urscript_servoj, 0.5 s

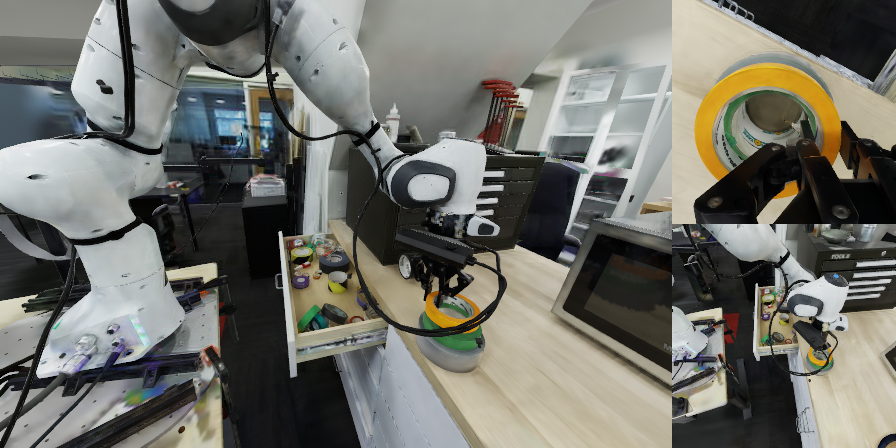R joints -19 31 -6 -107 3 139 -40, 586 -265 114, 0 -2 -100, -24 97 -2, 20. Camera 177 -538 457, 44 82 -36, 89 -46 3
servoj([-0.3287, 0.5422, -0.0970, -1.8613, 0.0546, 2.4347, -0.6995])
rq_move(192)

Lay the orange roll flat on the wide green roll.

servoj([-0.3309, 0.5844, -0.0916, -1.8188, 0.0808, 2.4375, -0.7333])
rq_move(255)
